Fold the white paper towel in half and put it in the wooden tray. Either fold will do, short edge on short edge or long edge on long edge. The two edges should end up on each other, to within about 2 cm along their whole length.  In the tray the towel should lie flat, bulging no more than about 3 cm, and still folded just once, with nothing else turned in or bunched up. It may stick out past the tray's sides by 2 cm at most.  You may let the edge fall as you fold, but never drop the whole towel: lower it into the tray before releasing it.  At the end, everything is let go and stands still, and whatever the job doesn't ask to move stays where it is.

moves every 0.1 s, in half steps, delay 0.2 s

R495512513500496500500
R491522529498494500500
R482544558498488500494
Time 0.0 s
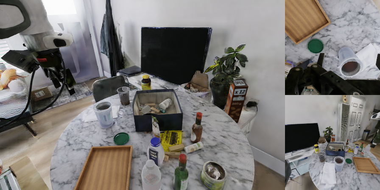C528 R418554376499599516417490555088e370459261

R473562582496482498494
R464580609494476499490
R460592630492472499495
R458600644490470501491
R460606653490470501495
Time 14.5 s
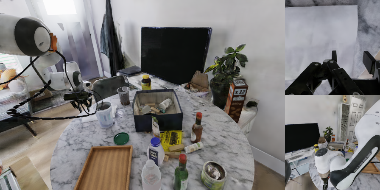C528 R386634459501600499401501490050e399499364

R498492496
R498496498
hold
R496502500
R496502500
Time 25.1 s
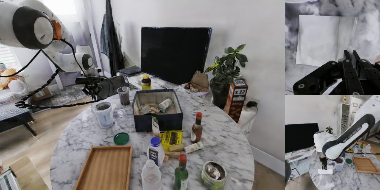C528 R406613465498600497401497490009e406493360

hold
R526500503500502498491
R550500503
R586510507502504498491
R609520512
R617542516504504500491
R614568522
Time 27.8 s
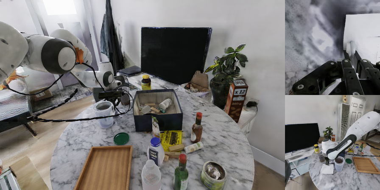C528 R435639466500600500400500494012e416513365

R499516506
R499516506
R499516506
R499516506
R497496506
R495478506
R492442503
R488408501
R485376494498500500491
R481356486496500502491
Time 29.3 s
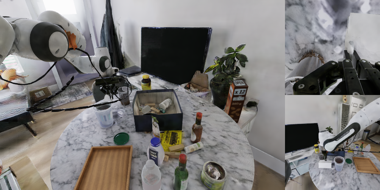C528 R434612472502600502400502492009e414501362

R480438460494504503491
R482460462493504505491
R484474464493504505491
R484480466493504505491
R485482468494504503491
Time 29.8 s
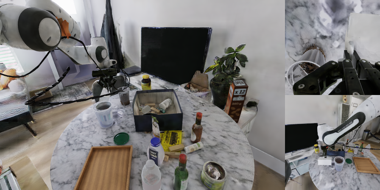C528 R433603471502600502400502492009e412495359

R485480470496504504491
R487480470496504504491
R489480475496504504491
R492484479496504504491
R497490488
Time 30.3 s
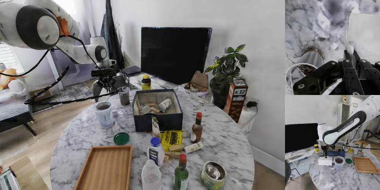C528 R432602469501600500400501492009e412493358

R501498494
R502506500
R502508502
R499506506
R499504508
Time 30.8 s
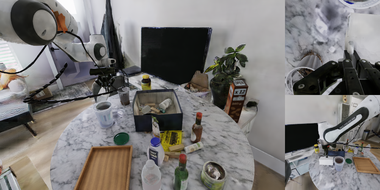C528 R431600466500600498400500493009e412491357

R499502508
R501502508
R501504508
R503504508
R503504508
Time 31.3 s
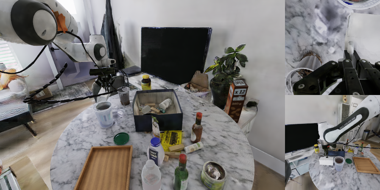C528 R431600466500600498400500493009e412491357

R503502508
R503502508
R503502508
R501504506
R502502504
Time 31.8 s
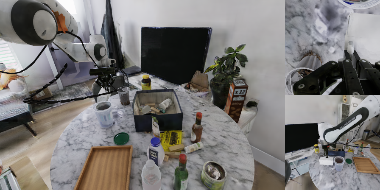C528 R431600466500600499400500493009e412491357

R500502504
hold
hold
hold
hold
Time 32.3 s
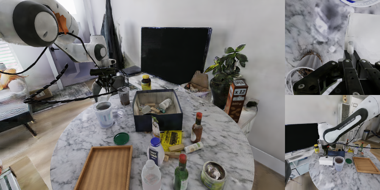C528 R431601467500600499400500494009e412491357

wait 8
R502476498
R502454498
R502408496500502498491
R499370492
R495352471496504500491
R491352453496504502491
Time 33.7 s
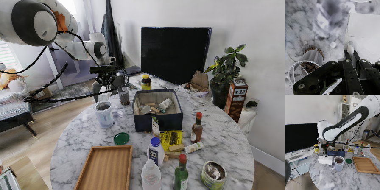C528 R432596469501600501400501494009e412490356

R491382419496504502491
R490412388494504501491
R491452342494504503491
R490476308492504503491
R491488286496504502491
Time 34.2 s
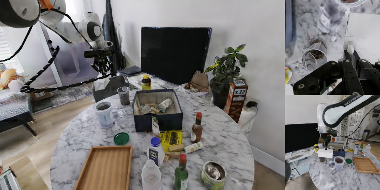C528 R431572462501600502400501496009e409476345

R488492273
R484492269
R483492267500502498491
R483494267
R484496271
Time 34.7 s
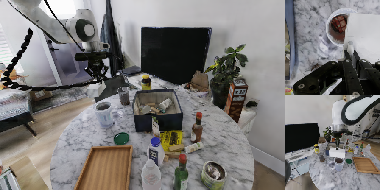C528 R431572435499600499400499499009e404461327

R488510275502502498491
R489522280
R490546290502502498491
R489566300
R490584312504502498491
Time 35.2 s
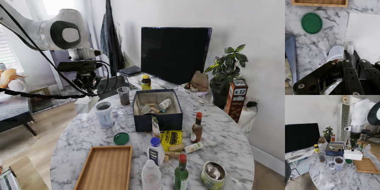C528 R429574400499600498400499501009e392452304

R491598324
R491598336504502498491
R492596346
R494582369
R494568387
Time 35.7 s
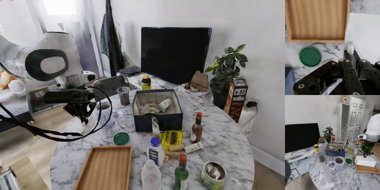C528 R428591370499600498400499503009e386451291

R497546415502500498491
R499532436
R500516458
R501508470
R502504478
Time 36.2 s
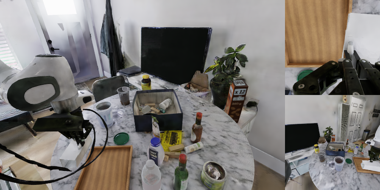C528 R427603355499600499400499505009e387451291

R502502480
R500502482
R498502482
R498502484
R499500488
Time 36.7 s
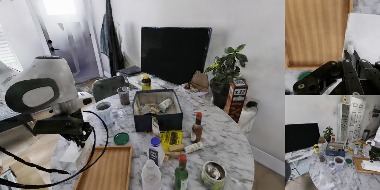C528 R428603353499600499400499504009e386451291

R499496494e498500486
R500494496e502500484
R498496498
R494500495
R493502493
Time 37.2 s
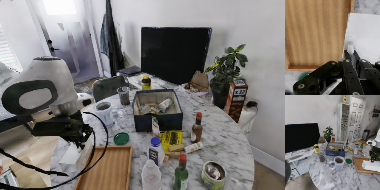C528 R428603352500600500400500504009e385451291

R493504493
R493506493
R495504493
R494504495e508500499
R496504496e508500499
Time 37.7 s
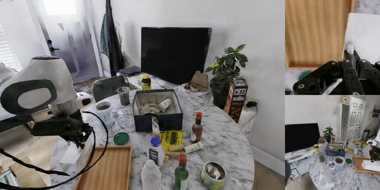C528 R428603352500600500400500503009e385451290

R496502498
hold
hold
hold
hold
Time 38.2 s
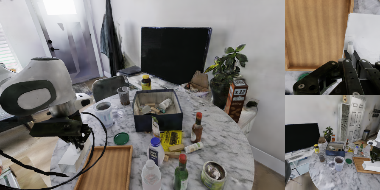C528 R427604351500600499400500503009e385451289

R502498504
R503498506
R503498506
R505496507
R511520507
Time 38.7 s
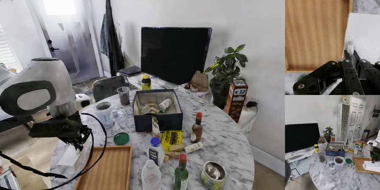C528 R427604351500600499400500504009e386451290

R517544506
R530572505
R538594502
R550596501
R562590505
R569572511
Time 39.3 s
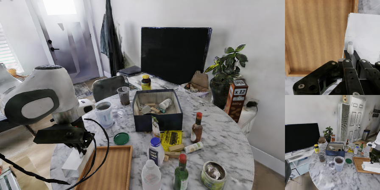C528 R430611350501600500400501505009e392451299

R573558512
R573544512
R572536508
R572532506
R570530503
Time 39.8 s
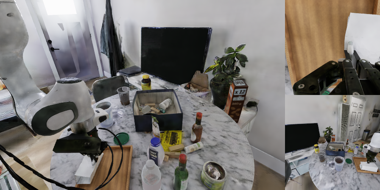C528 R440621350499600498400499506009e408456312

R570532503502494498491
R568534503502494498491
R566540501502494498491
R564544501502494500491
R558552500502494500491
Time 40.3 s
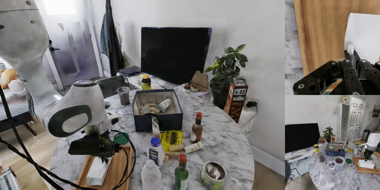C528 R450624350499600498400499506009e416459315

R554556502502494498491
R542558504502494498491
R532558503502494498491
R522546504502492498491
R518532502502492498491
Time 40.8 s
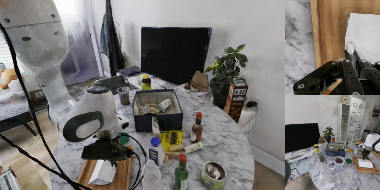C528 R458630349499600498400499507009e424464319

R516520502502494498491
R516512502502494498491
R514510501502494498491
R514510501502494498491
R512510499
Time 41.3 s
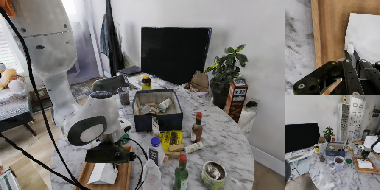C528 R459634350499600498400499506009e428468321

R508508499
R504506498
hold
hold
hold
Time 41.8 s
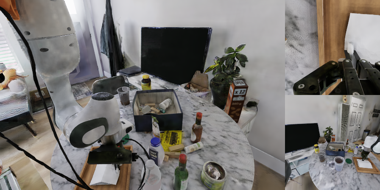C528 R460635350499600499400499504009e429469321

hold
R500500500500500500525
R500500500500500500525
R500500500500500500523
R500498500500500500514
hold
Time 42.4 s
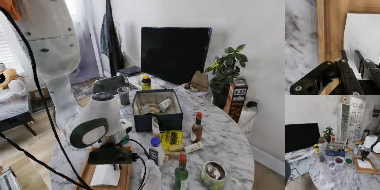C528 R461635350499600499400499504024e429469321

hold
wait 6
R498472502
R498448502
R498406500500500500506
R492370495498500502507
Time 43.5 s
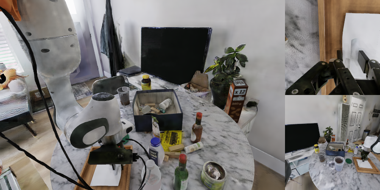C528 R461635350500600500400500504033e428468320

R487358491498500502507
R483358486
R475388485
R471416485
R471452487
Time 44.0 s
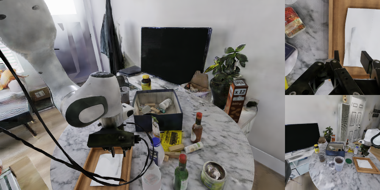C528 R464616352500600499400501503042e415458311

R473478487
R477492491
R479498494
R480498496
R482498496
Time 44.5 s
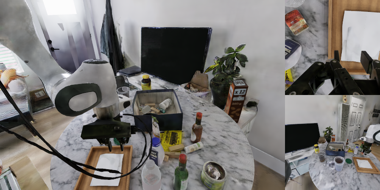C528 R463608351502600499400502502042e405454305

R484496496
R490494497
R494494497
R498496500
hold
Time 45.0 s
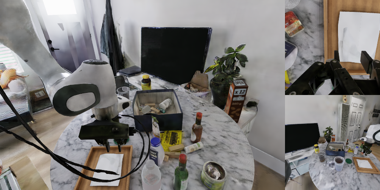C528 R461608350499600499400499503042e405454305

hold
hold
hold
hold
hold
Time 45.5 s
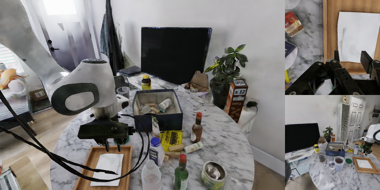C528 R460607350499600499400499503042e404453304

hold
hold
hold
hold
hold
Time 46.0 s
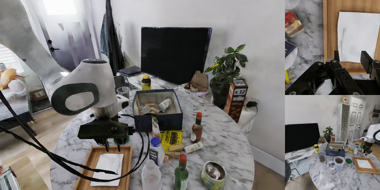C528 R460607350499600499400499503042e404453304

hold
hold
hold
hold
hold
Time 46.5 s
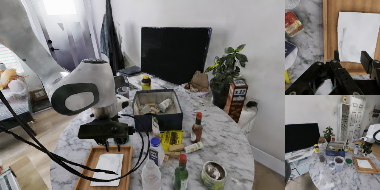C528 R460607350499600499400499503042e404453304

done
